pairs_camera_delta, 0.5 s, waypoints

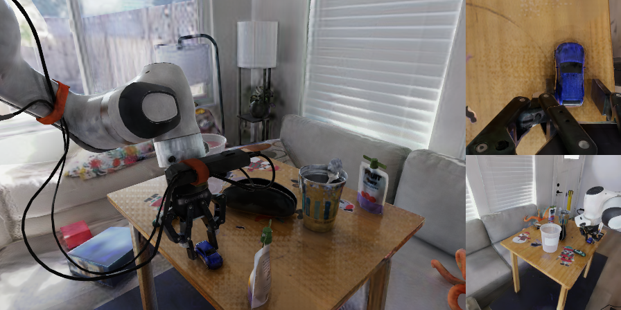R -58 180 605, 21 97 10, -81 23 -54, 46. Camera 411, -2 -93 -38

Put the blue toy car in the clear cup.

position x=+0 y=-3 z=-3 rotation rx=-0.2 ry=-0.7 rz=-0.8 grip=+3
